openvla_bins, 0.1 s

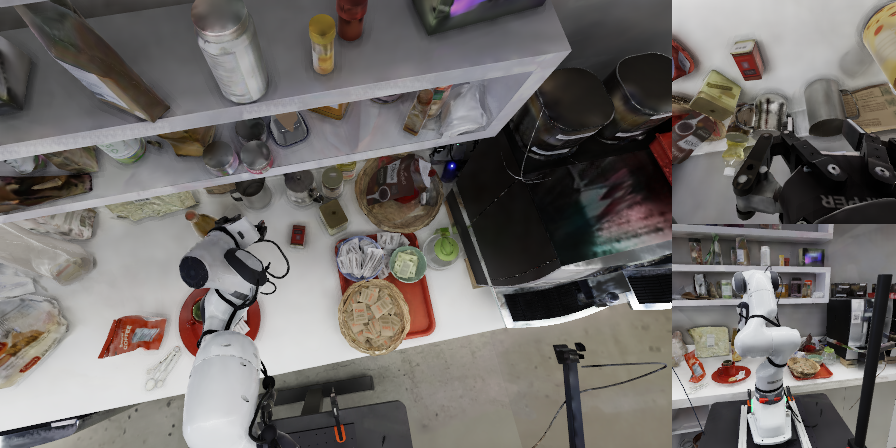R -249 -10 1050, 12 -33 94, -97 -24 4, 67. Camera 1209, 1 -25 -97

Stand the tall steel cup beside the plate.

130 117 134 132 129 129 192
